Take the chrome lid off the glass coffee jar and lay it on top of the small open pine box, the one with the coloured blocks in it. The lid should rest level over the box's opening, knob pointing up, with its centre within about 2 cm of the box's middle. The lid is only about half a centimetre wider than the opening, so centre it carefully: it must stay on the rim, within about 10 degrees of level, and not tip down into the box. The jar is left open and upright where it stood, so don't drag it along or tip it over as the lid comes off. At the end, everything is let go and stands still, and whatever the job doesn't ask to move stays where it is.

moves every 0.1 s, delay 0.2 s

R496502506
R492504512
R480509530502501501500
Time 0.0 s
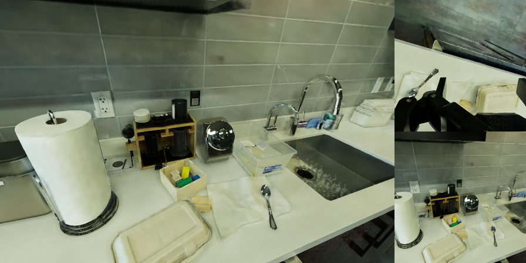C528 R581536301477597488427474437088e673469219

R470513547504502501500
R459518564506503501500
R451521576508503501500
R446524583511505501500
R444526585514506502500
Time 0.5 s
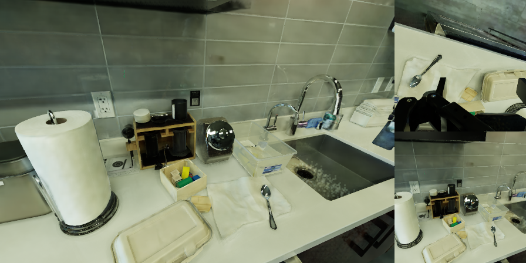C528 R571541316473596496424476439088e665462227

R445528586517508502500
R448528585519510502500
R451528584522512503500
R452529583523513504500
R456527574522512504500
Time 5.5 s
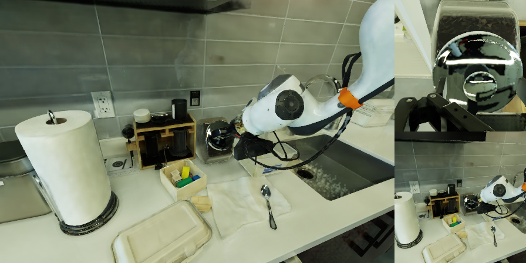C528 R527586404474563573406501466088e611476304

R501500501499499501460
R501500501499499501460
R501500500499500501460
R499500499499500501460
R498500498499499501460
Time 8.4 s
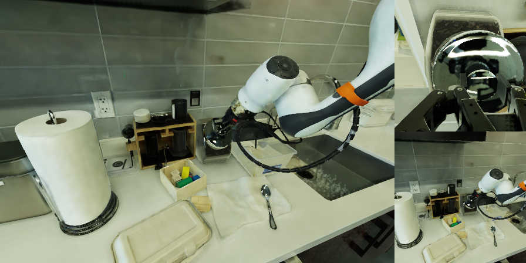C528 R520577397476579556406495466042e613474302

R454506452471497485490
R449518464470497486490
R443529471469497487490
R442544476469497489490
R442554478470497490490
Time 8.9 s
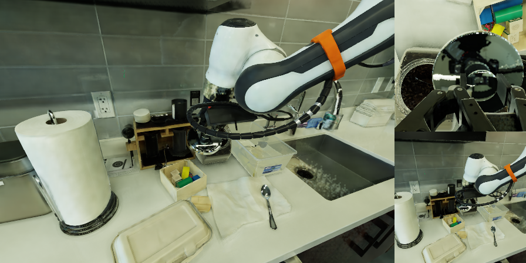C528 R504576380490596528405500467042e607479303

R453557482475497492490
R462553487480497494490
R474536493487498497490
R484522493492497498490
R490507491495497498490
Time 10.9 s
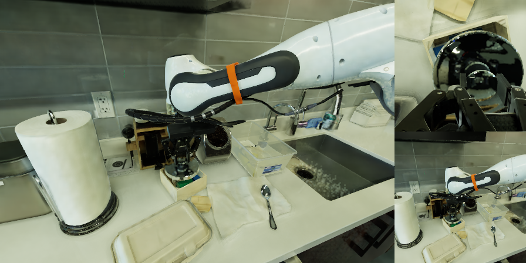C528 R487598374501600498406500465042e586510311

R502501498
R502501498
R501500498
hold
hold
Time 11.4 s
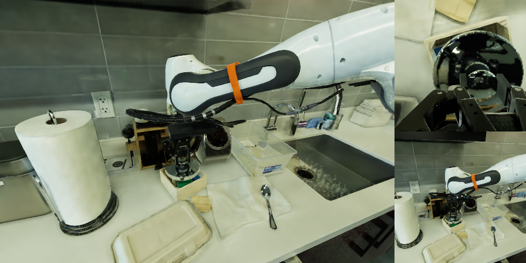C528 R488598374501600498406500465042e586510311

hold
R498500500
R498501500
R498501501
R497502501
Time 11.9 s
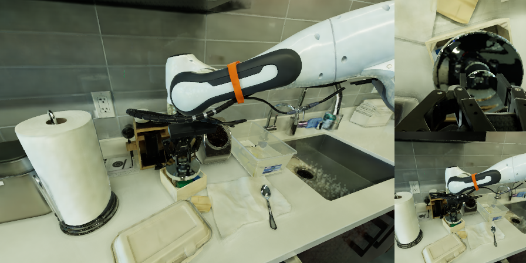C528 R488598373502600497406501465042e587509311

R496502502
R496504502
R497506502
R497509502
R496512502
R496513502
R496512502
R496511503
R497509503
R497508504
R497508504
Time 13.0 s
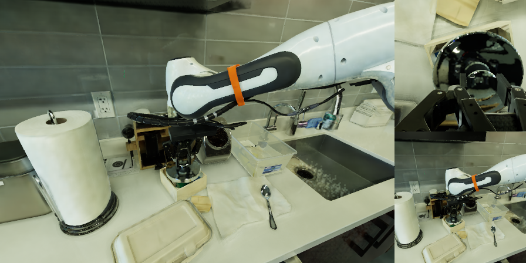C528 R488600372502600497407500464042e587510311

R497507503
R497507503
R497507503
R498506502
R498505502
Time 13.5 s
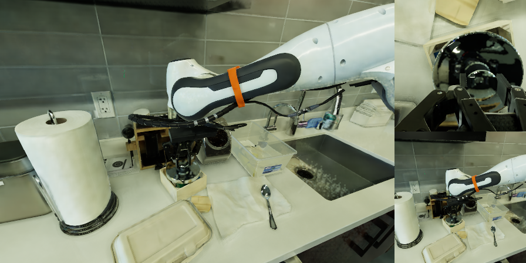C528 R488601373501600497407500464042e587510311

R499504503
R499503503
R499502502
R499501502
R499501502
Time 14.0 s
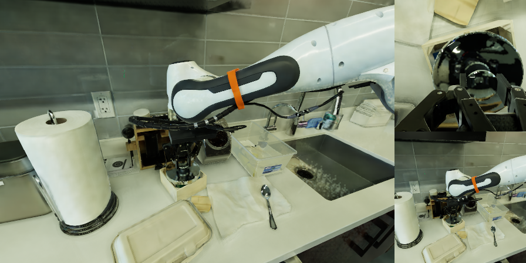C528 R488602373501600497406500465042e587510311

R499501501
R498501501
hold
hold
R498499501
R499499501
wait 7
R500500500500500500515
R500500500500500500515
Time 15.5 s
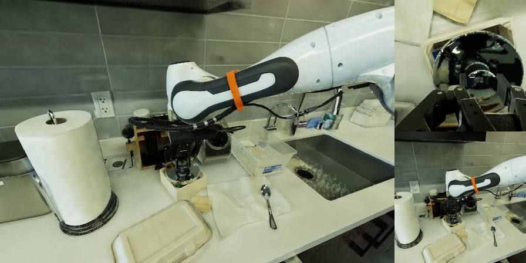C528 R488603373501600498406500465042e586511311

R500500500500500500515
R500500500500500500510
hold
hold
hold
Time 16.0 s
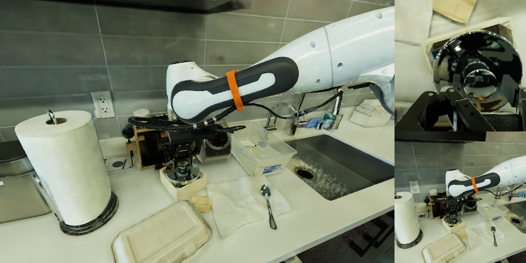C528 R488603373500600498406500465057e586511311

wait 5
R500495500500500500531
R500490500500500500531
R500478500500500500529
R501466499499500499520
R503456497499499499512
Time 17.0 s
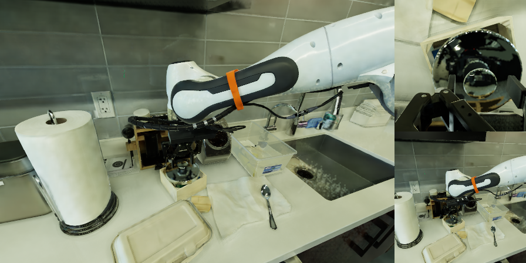C528 R487602374500600498406499466076e586510311

R504450495
R504457493
R505466492497499499500
R505480492497499499500
R505489493497498499500
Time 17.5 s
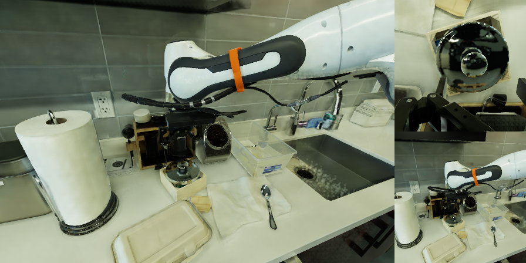C528 R486588375500600500406500466088e586507309

R505495493497498499500
R505496493497498499500
R505495493497498499500
R505495493497498499500
R504495495498498499500
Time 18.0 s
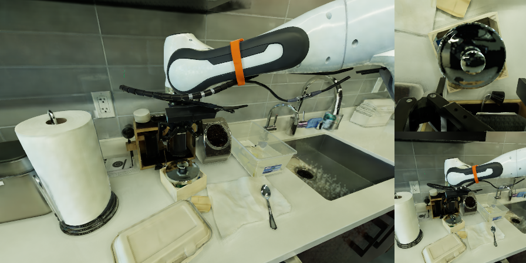C528 R487586375500600499406500467088e586506309

R503495497
R503496498
R502498499
hold
R502501500
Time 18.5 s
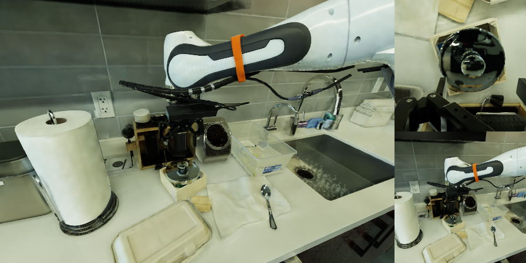C528 R487585373501600498406500465088e586505309

R502502500
R501502500
R501502500
R501502500
R501501500
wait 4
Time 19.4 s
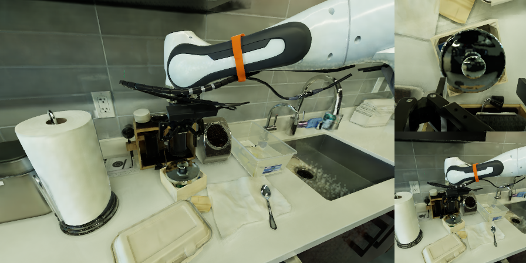C528 R488585373501600497406500465088e587505309

hold
hold
hold
hold
hold
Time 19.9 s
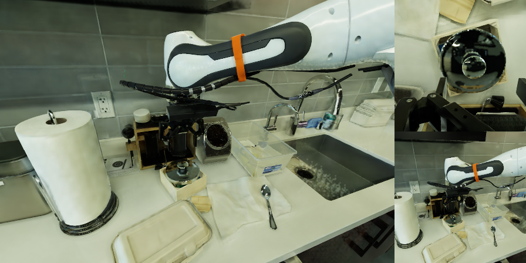C528 R488585373501600497406500465088e587505309

hold
hold
hold
hold
hold
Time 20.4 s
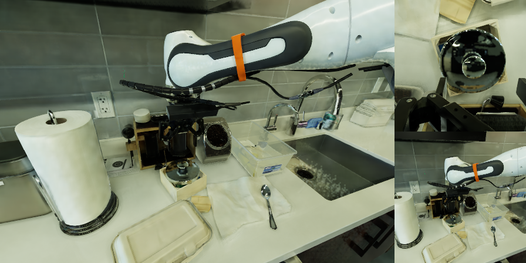C528 R488585373501600497406500465088e587505309

done
